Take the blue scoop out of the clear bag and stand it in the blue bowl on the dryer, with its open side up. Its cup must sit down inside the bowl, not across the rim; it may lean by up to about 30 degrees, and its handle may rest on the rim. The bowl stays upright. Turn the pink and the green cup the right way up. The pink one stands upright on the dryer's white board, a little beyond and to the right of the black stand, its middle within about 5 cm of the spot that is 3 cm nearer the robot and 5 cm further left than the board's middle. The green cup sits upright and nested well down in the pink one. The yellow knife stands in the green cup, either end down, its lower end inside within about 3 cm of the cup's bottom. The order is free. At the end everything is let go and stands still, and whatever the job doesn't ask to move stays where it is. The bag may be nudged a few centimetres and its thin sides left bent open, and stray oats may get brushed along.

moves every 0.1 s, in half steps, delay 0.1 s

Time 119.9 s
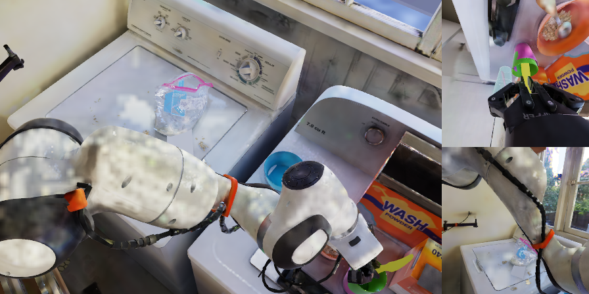C557 R587705300556579476537502593017e447606300

R502526500504504498490
R500524500504504498490
R500522500504504498490
R500524500502506498490
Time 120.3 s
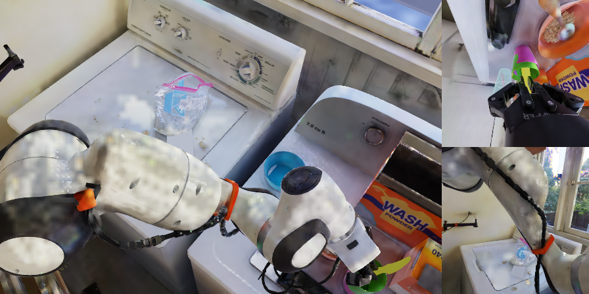C557 R587708300557579476537501593017e448607301

R500526498502506498490
R500520498
R502512498
R502506498
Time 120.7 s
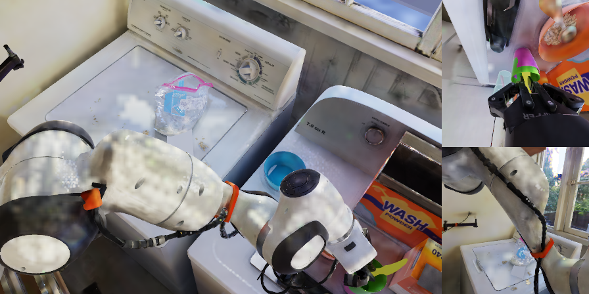C557 R587711300556579476538501593017e449608302

hold
hold
hold
hold
